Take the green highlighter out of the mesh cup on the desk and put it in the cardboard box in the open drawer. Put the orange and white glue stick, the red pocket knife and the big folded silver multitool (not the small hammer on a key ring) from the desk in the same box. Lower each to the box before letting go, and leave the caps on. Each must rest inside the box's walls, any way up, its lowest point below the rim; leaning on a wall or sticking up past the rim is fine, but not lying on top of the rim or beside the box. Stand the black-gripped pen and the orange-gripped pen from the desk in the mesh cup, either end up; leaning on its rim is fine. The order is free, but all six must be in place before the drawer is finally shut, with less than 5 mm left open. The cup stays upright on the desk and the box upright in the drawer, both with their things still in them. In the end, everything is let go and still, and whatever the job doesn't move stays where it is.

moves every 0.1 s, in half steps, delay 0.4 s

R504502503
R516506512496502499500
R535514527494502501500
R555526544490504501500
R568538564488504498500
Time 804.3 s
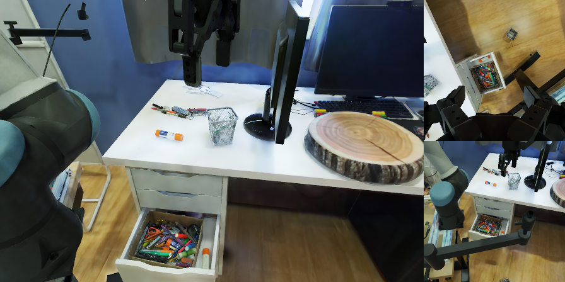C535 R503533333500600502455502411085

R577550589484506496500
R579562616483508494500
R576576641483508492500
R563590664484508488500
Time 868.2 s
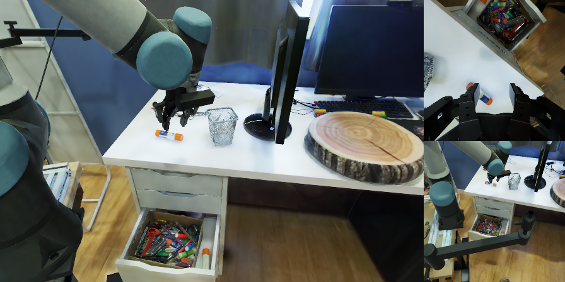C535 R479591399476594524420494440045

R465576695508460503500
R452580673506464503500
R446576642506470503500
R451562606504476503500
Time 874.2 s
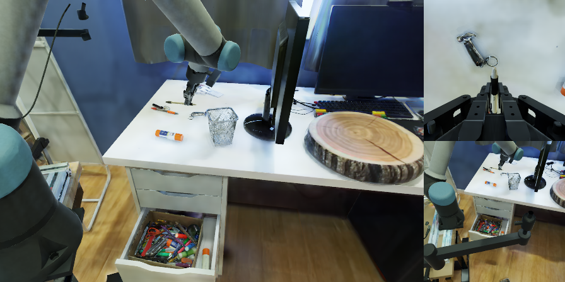C535 R483603464476594523470515406010

R549418410502492454490
R520466456499496480490
R506494489
hold
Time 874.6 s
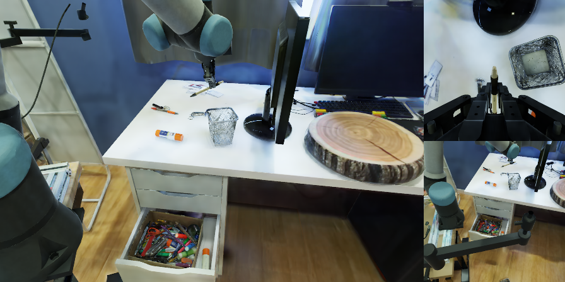C535 R507575440520591536499537407010

R500504500
R500504500
R500504500
hold
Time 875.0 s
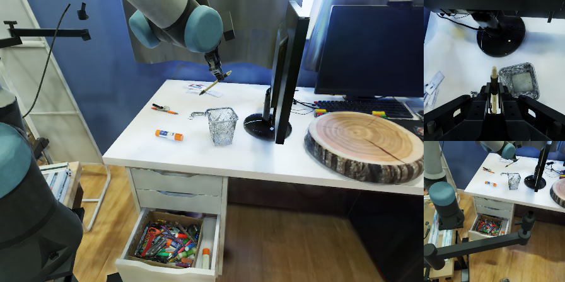C535 R511567432532587536507536407010

hold
R504504501499496492490
R514508502493488475490
R522510501484476453490
R526506500478470440490
R521500495474470436490
R515494492477476444490
R505496493481484461490
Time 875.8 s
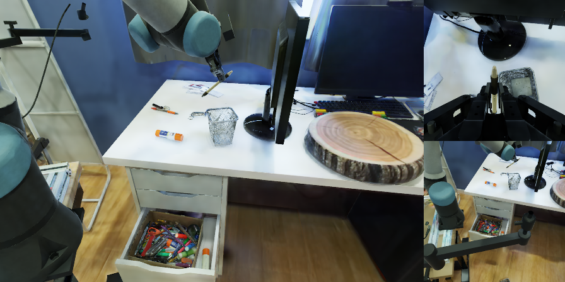C535 R513567432539585536514533407010

R501498496490494483490
R496504499
R498504500
hold
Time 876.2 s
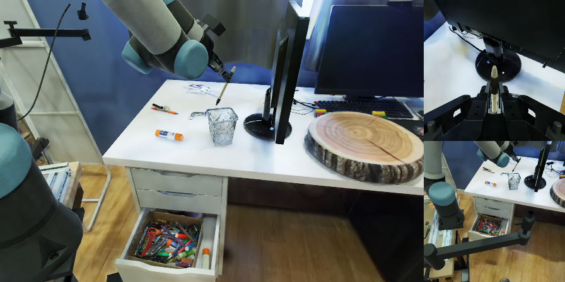C535 R517567431562571533538510408010

hold
hold
R498512500
R498520500
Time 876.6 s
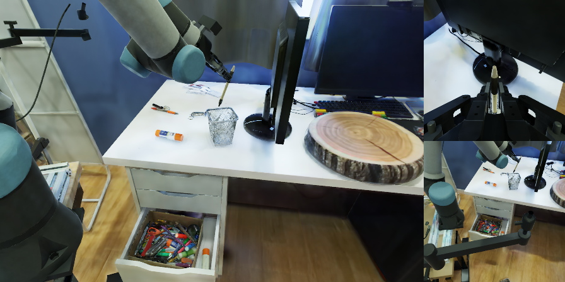C535 R517567431565569532540505408010

R498530500
R498532500
R498534498
R498534498
R498534498
R498534500
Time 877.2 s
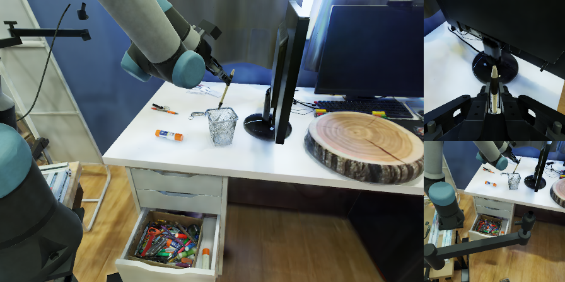C535 R516570431565569532540505408010

R498534500
R498532500
R498532498
R498532498
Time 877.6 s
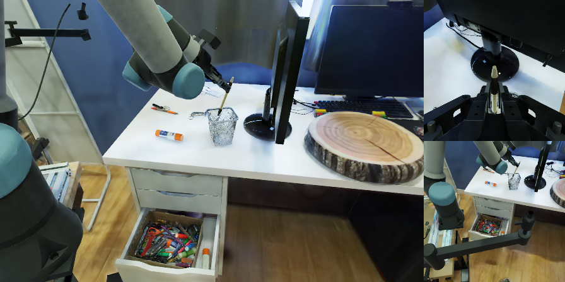C535 R516576431565569532540505408010

R498534498
R498534500
R498534500
R498534500
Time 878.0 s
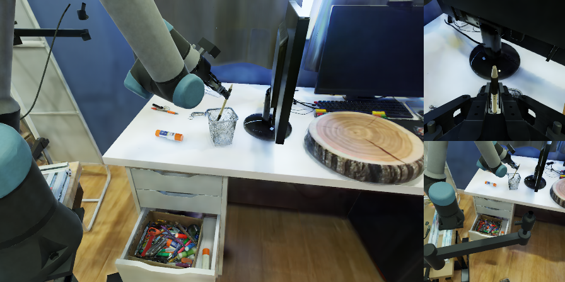C535 R516582431565569532540505408010

R498534498
R498532498
R498530498
R498526500
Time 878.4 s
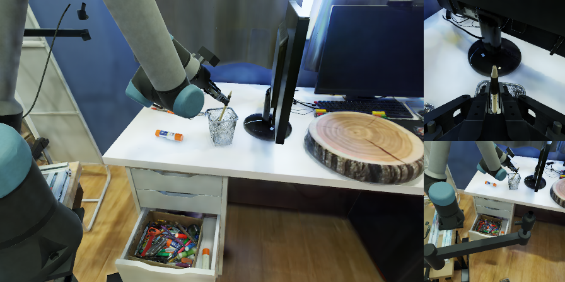C535 R516588431565569532540505408010

R498524500
R500522500
R500518500
R500514500
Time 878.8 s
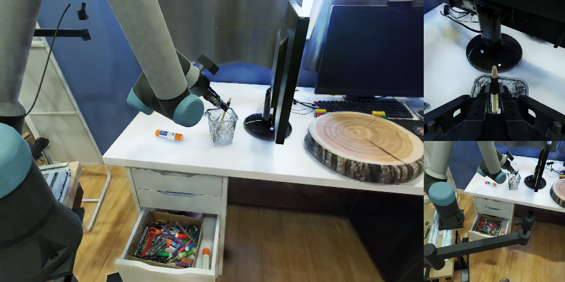C535 R515593430565569532540505408010

R500508500
R502506500
R502504500500500500514
R502502500500500500514
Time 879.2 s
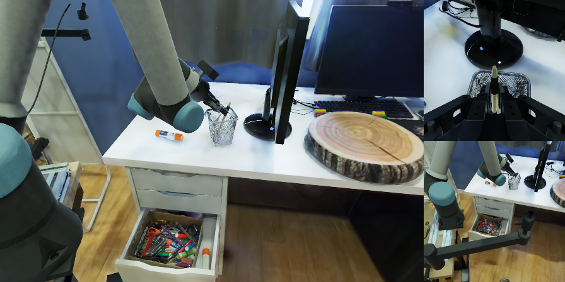C535 R515597430565569532540505408010

R500500500502500500514
R500500500502500500505
hold
hold
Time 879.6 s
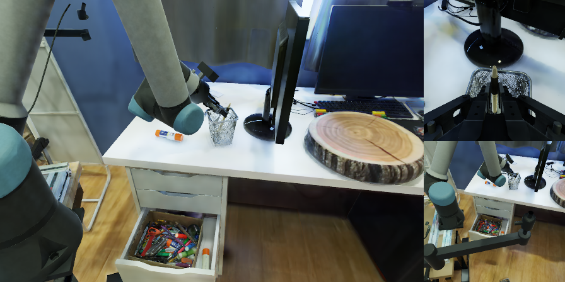C535 R515598430565569532540505408015

hold
hold
hold
hold
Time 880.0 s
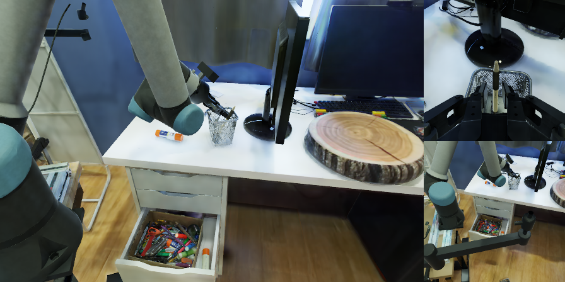C535 R515598430565569532540506408024

hold
R498492498
R496484497
R494476497
R494474497
R492474497
R492474497
R492474497
R492472497
R492472499
